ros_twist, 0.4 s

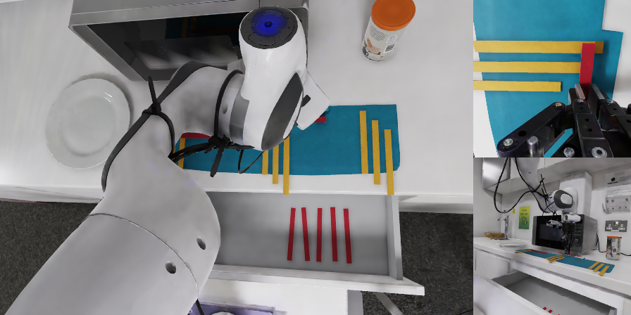R 528 -158 29, -1 -1 -100, 100 1 -1, 11. Camera 293 -198 714, 20 21 -96, 5 -98 -20

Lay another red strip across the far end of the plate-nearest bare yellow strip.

twist: {linear: {x: 0.003, y: 0.000, z: -0.002}, angular: {x: 0.00, y: 0.00, z: -0.01}}
gripper: {position: 0.000}
